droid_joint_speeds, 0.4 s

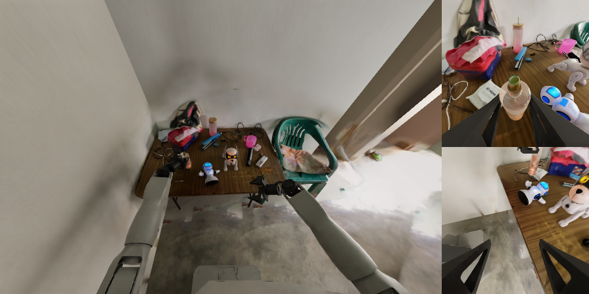R joints 0 -33 20 96 -2 -16 57, 493 -121 147, 22 79 -58, 96 -27 0, 89. L joints 9 18 -2 -77 9 17 23, 719 297 165, 87 -32 -38, -35 -94 0, 46. Torso joints -205. Base. Camera 158 58 865, 69 -1 -73, 0 -100 1

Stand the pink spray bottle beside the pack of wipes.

[0.00, 0.00, 0.00, 0.00, 0.00, 0.00, 0.00, 0.00, 0.04, -0.02, -0.02, 0.20, -0.01, -0.16, 0.01, 0.63, 0.000, 0.000, 0.000, 0.000]
